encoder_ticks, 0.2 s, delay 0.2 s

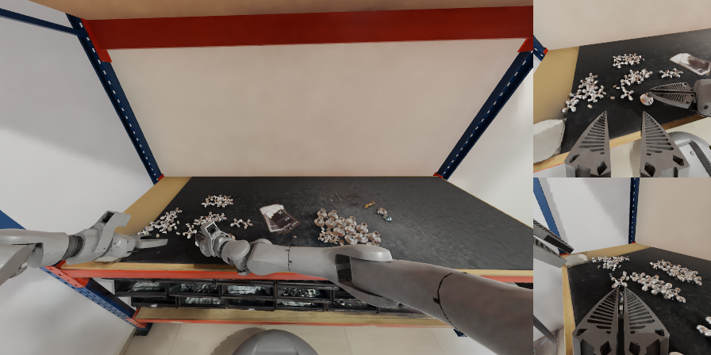R joints -9 -4 -89 -77 52 -10 -24, 504 362 68, 54 74 -41, 81 -59 0, 9. L joints 86 42 -48 -123 -20 63 -49, 428 494 136, 62 -17 -76, -26 -97 0, 75. Base. Camera 59 26 664, 85 3 -53, 2 -100 -2
1950,2000,1037,1173,2642,1935,1780,9,3021,2525,1498,650,1816,2763,1494,75,0,0,2048

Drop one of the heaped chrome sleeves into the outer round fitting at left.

1950,2011,1037,1195,2640,1941,1789,5,3021,2525,1498,650,1816,2763,1494,76,0,0,2048
